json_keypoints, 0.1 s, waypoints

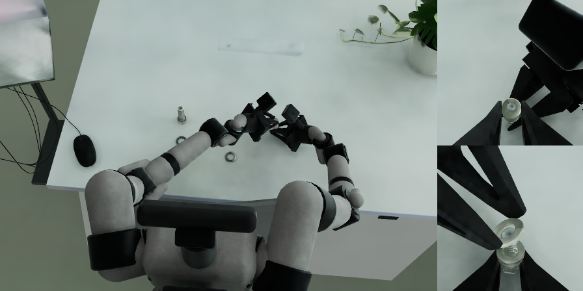R 555 -174 12, 39 80 -46, 90 -44 0, 17. L 549 -164 70, 44 -75 -49, -86 -51 -1, 19. Camera -279 -49 1297, 51 3 -86, 6 -100 0
{"right": {"points": [507.8, -269.4, 67.2, 537.7, -165.7, 11.5, 571.3, -182.1, 11.5]}, "left": {"points": [495.8, -73.8, 129.1, 532.5, -173.7, 70.3, 565.8, -154.2, 70.6]}}

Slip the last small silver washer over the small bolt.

{"right": {"points": [507.9, -268.0, 67.8, 545.5, -168.4, 11.6, 563.5, -177.2, 11.5]}, "left": {"points": [504.0, -88.8, 143.4, 536.8, -176.9, 67.0, 565.8, -159.8, 67.1]}}
